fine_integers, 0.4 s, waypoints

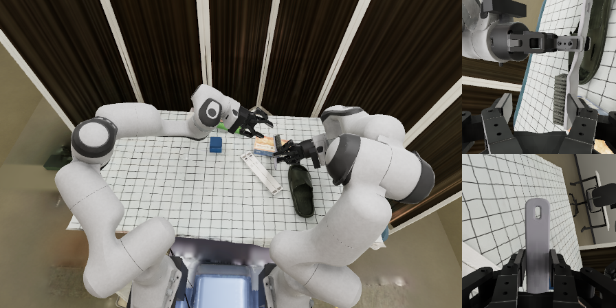R 462 -202 182, -13 90 -41, 25 43 87, 23. L 545 -139 257, -13 -87 -48, -26 49 -83, 56. Camera -139 -12 1109, 55 1 -84, 6 -100 3
46172,-20201,18163,-2050,-24421,-15364,2310,54451,-13903,25736,2400,-24971,14508,5625

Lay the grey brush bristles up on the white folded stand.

45798,-19276,14505,1845,-27102,-10798,30,53934,-11207,25385,1900,-26743,11952,5584
